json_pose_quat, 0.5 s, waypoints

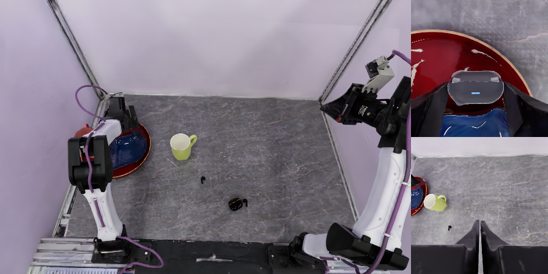R 336 -312 430, 83 38 -40, 24 -90 -35, 0. L 517 389 52, 64 25 -72, 34 -94 -2, 68. Camera -101 24 939, 54 0 -84, 2 -100 1
{"right": {"position": [0.336, -0.312, 0.430], "rotation": [0.219, -0.837, -0.014, -0.501], "gripper": 0.000}, "left": {"position": [0.517, 0.389, 0.052], "rotation": [0.072, -0.915, -0.159, -0.364], "gripper": 0.068}}

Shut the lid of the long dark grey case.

{"right": {"position": [0.337, -0.311, 0.430], "rotation": [0.218, -0.838, -0.012, -0.500]}, "left": {"position": [0.520, 0.390, 0.020], "rotation": [0.071, -0.919, -0.158, -0.355], "gripper": 0.081}}
